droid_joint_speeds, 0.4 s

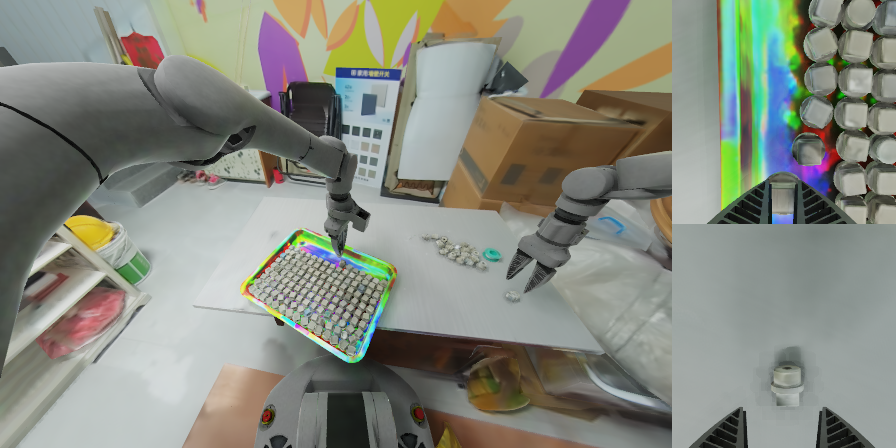R joints 69 -63 -164 -66 -161 -28 -57, 414 -554 79, -11 0 -99, -96 -28 11, 47. L joints -52 1 137 -65 -46 15 -53, 562 5 73, 3 -1 -100, -87 50 -3, 15. Base. Camera 51 25 646, 75 -1 -66, -1 -100 0

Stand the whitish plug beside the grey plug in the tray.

[-0.03, 0.04, -0.02, -0.03, -0.07, 0.05, 0.04, 0.60, 0.00, 0.00, 0.00, 0.00, 0.00, 0.00, 0.00, 0.92, 0.000, 0.000, 0.000]
